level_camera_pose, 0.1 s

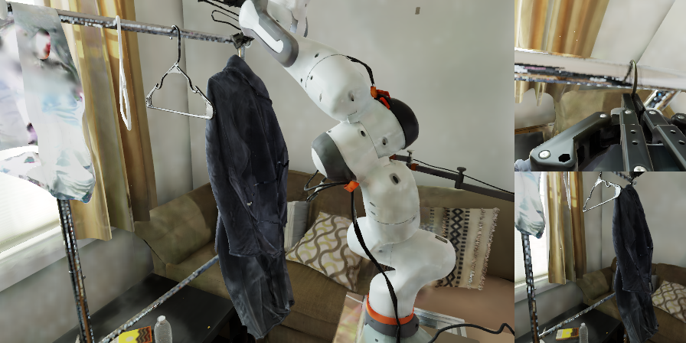R -65 -89 1202, -53 36 77, 71 -31 63, 5. Camera 1078, 0 28 96, 100 0 0
R484478551447536577571469563005

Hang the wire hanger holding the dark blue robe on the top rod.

R483478551447535577571468563000
